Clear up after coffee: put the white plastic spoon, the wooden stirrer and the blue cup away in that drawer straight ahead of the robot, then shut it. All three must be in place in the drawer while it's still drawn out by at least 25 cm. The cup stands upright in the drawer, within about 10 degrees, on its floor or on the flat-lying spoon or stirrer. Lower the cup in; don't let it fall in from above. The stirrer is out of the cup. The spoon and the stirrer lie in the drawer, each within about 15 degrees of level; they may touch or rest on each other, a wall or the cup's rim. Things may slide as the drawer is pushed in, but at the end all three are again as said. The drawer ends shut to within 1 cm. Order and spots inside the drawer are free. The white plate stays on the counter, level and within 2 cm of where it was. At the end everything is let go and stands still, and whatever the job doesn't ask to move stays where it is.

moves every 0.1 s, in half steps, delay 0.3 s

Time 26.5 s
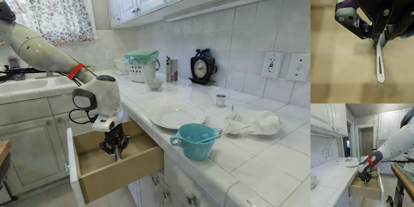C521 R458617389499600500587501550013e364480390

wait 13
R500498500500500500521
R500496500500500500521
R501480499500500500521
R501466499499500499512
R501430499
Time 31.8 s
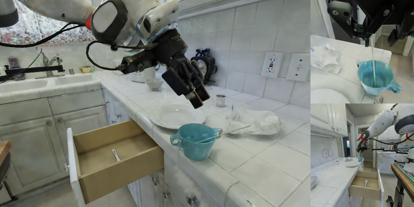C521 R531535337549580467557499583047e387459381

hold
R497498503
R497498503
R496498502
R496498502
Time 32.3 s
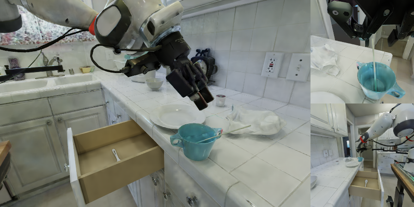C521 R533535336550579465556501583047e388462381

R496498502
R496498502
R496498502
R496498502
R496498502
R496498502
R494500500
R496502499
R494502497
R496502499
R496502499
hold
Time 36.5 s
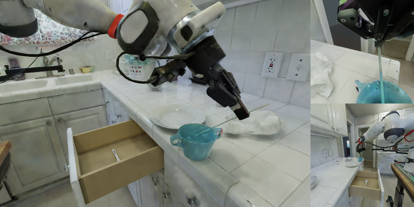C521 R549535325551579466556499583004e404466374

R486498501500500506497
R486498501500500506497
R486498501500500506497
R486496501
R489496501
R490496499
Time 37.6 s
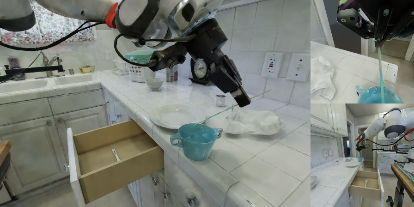C521 R548532326550580467556500583004e402462374

hold
R481502509500502503497
R461504519503506506497
R424508539510510509497
R393508554515516513497
R363510570521520516497
R345508578524524519497
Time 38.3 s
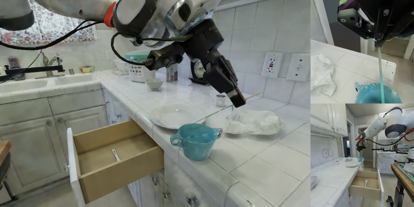C521 R542533329546583467557501582004e397460376

R334510578525526520497
R332510577525526520497
R332512574526526521497
R335512574526526521497
R335512574526526521497
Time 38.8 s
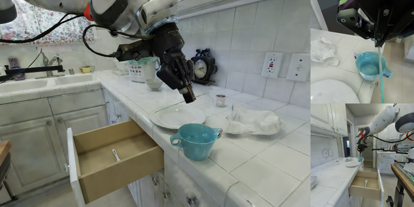C521 R517535342532591473566499575004e381454380

R338510574525526520497
R339516575525526520497
R341522577525528520497
R351546575524526519497
R362566574525526517497
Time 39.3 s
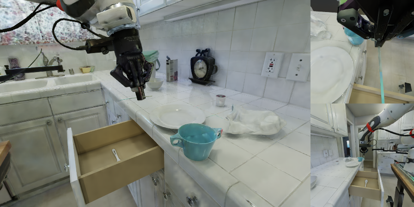C521 R486538357515598484576499565004e360446379

R386598566523524513497
R406624558520522510497
R441650541513516506497
R472664528507514501497
R501672517506510497497
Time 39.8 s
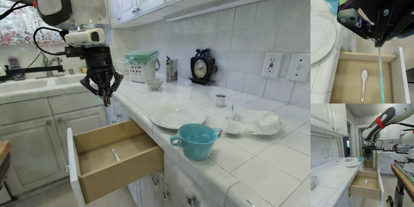C521 R459551370500600496584503555004e348443376

R523676507503508494497
R538680503501504493497
R547684499498502493497
R550676499497502492497
R548668498497502492497
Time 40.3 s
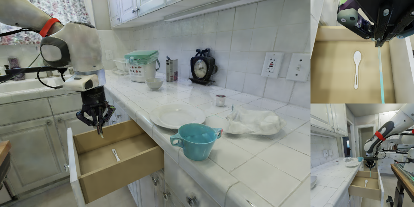C521 R450581374496600501586503550004e353451381

R547640496497500492497
R541616497497500492497e531616528
R540592498497500492497e522598520
R537578498500500492497
R531562499500500492497
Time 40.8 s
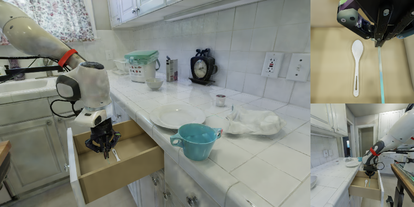C521 R452606374495600500587504550004e362467388

R530550497501500493497
R530536497501500493497
R528528499501502493497
R527522497501502493497
R527522497503502494497
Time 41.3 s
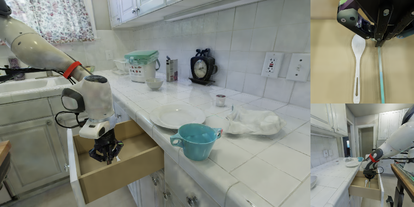C521 R453614374496600499586504550004e363476390

R525522496503502494497
R525522496501502493497
R521520495
R515514495
R508508500
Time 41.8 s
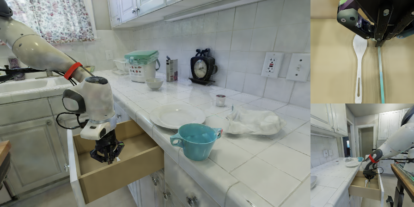C521 R454615375497600500587502550004e364477390

R504502501
R500498503
R497496503
R496494502
R496496502
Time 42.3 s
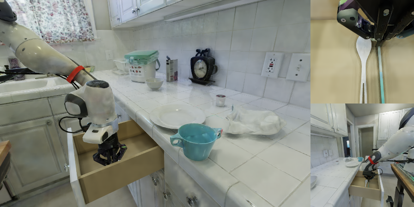C521 R457618374500600500587501550004e365480390

R496496502
R496496502
R496496502
R496496502
R496496502
R496496502
R497496500
R497496500
R499496499
R497496497
R499496499
R499496499
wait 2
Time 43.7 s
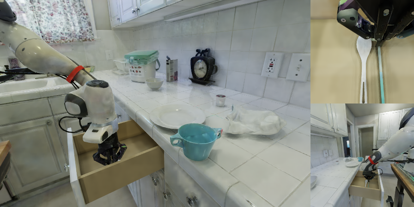C521 R456618374500600500587501550004e365479390

hold
R501498499499500501519
R501498499499500501519
R501480499499498501517
R501464499499498501508
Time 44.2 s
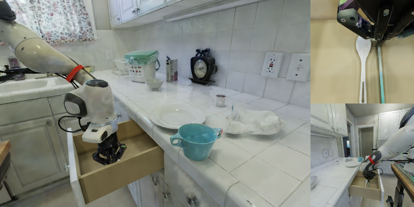C521 R456617374499600500587500550006e365478390

R499424499
R494394500499496504500
R487356502500496506500
R480330504500498508500
R476316503502498510500e440380462
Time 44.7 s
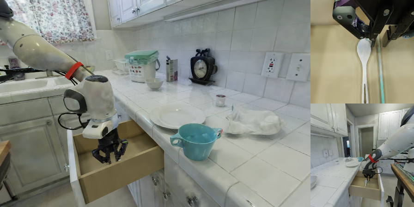C521 R459610374502600498586499552023e362474389

R470314503502500510500e437382453
R480316498502498510500
R487322494499494510500
R519334485498486511500
R550346478495480512500
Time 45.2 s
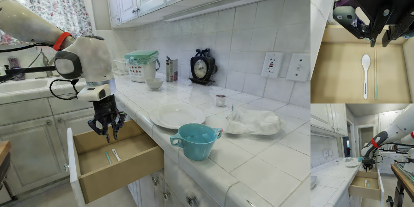C521 R460576374502600498584500555023e354457384

R595378467492470515507
R631404463489458515507
R662440456487452518510
R679462449485448519505
R686482450484446518510
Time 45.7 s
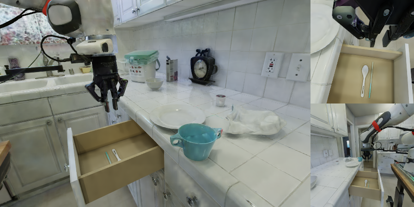C521 R469549370499600494575505566030e357445377

R688492452484446518505
R688498455482448516507
R686502453481452515500
R675512454481460515500
R664520454482466514500
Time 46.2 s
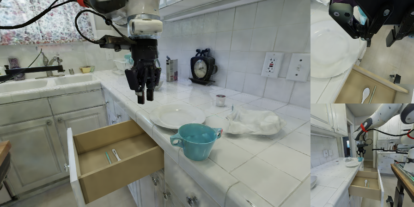C521 R501542361495599488551513585040e386448374

R633526461484474512500
R605528468485480511500
R566524481486486509500e576578464
R536520490488490508500e549560479
R517516499489492506500
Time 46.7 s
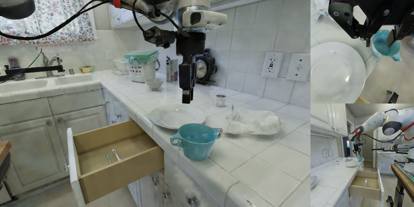C521 R528541353495598483535518592042e410457366

R508514500492494506500
R507512498493496505500
R505510494495498506500
R507510493496498504500
R507508495
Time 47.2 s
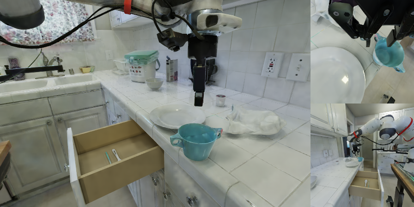C521 R532543353494598479531522592042e417463362

R507504498
hold
R500496503
R497494503
R496494502
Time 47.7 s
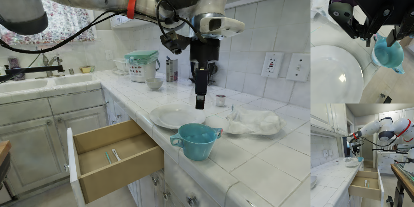C521 R533545352492597477530524592042e418466362

R496496502
R496498502
R496498502
R496498502
R496498502
R496498502
R496498502
R496498502
R496498502
R496500502
R496502502
R496502502
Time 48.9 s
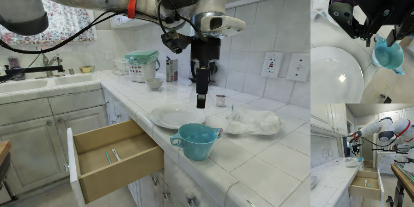C521 R533544352492597477530524592042e419466362

R497502503
hold
hold
hold
hold
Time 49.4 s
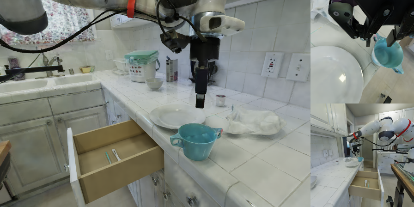C521 R533544352492597477530524592042e418466362

hold
R501520496
R500538492
R498564485
R500582479
R502586477
R506584476496500496500e498554520
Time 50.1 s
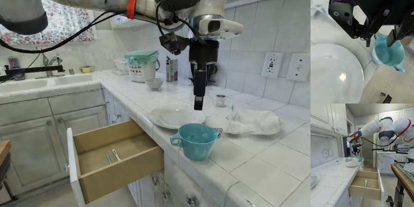C521 R531547352491597478530523592042e418467362

R508568480494498495495e498554520
R512554481493498493495
R515532481490498493488
R515518484491498495491
R515504487493498493466
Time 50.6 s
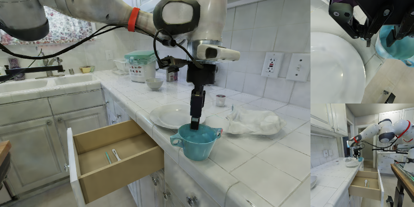C521 R529561350489598481530521593036e418470364

R518496489493498493472
R516496488493498493475
R515500489493498493485
R514502491494498495493
R510510492493498496500
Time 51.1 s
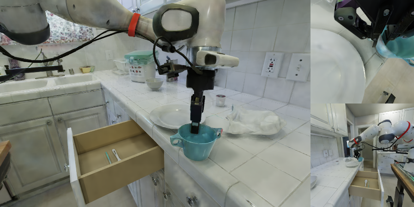C521 R530562350490597480530522593007e418472364

R511492491493498496500e496522510
R511474491493498496500
R509446490494498497497
R504424493
R503422494
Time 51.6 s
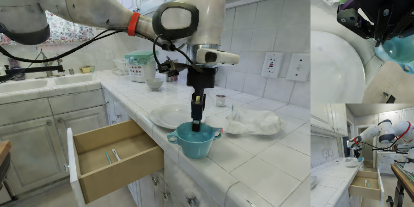C521 R531560349492598480530522593004e418472365

R500428500
R500450500
R499468499
R500482497
R498490496
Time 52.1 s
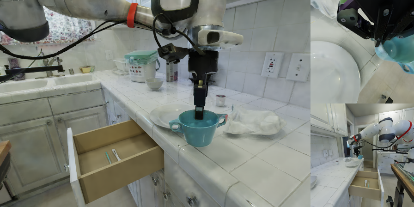C521 R532549349493597479530522593004e416470365

R500490494
R500490494
R500490494
R503492494
R503496494
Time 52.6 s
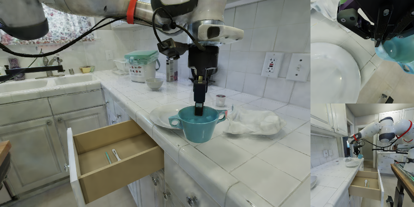C521 R531548349492598479530522593004e416469365

R504500496
R504502496
R503502497
R503504497
R503504500
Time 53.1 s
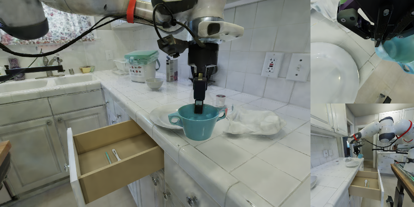C521 R531547349492597478529524593004e416469365

R501504501
R501504501
hold
hold
hold
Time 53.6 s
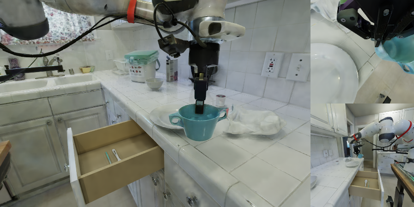C521 R531547348492597477529524593004e417469365

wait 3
R478500510501506499497
R456500519501510499497
R412500537500516500497
R375498551501522499497
R339494564501528499497
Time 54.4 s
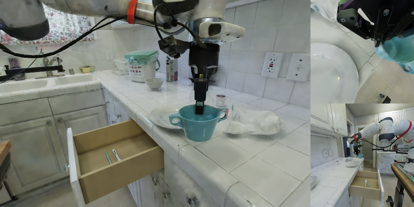C521 R531547348492597477531524592004e414469367

R314492571504532498497
R301494570507534498497
R296498566508534497497
R296500560510536498497
R299504557510536498497
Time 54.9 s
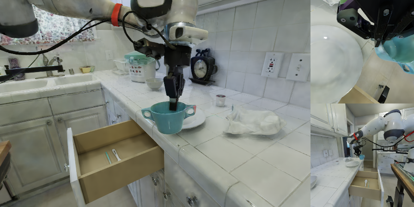C521 R508547360488596474544528585004e397465377

R300506556510536498497
R300510556510536498497
R303528553508536500497
R307548551508536500497
R333590540507530501497
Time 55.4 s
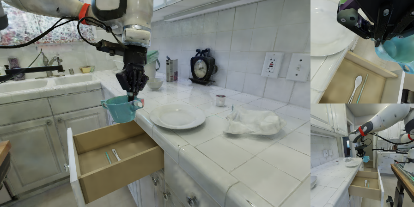C521 R476546374485596478560527575004e368460385

R363624529507526501497
R413660510504520498497
R454682491503514497497
R486690479498508496497
R504692474498506496497
